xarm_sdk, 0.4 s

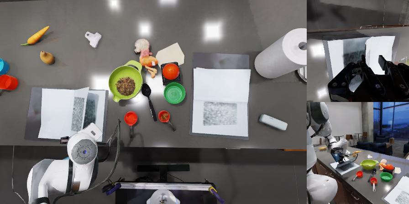R 382 406 136, 4 55 -83, 6 83 55, 39. Camera 448 -16 867, 13 6 -99, -4 -100 -6
arm.set_servo_cartesian([381.6, 406.0, 135.6, 146.4, -0.1, 175.9])
arm.set_gripper_position(377)

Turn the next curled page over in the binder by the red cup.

arm.set_servo_cartesian([382.5, 406.4, 133.7, 146.4, 0.3, 176.4])
arm.set_gripper_position(385)
